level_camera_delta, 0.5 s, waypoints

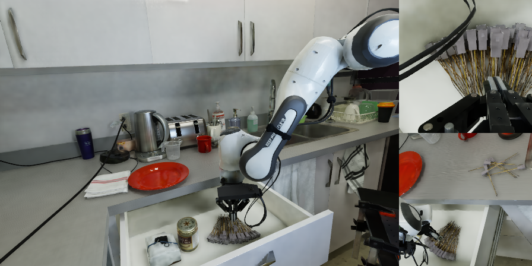R 94 499 633, 1 100 1, -100 1 2, 4. Camera 383, -2 24 97, 100 7 0

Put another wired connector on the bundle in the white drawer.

R488523507500498500496
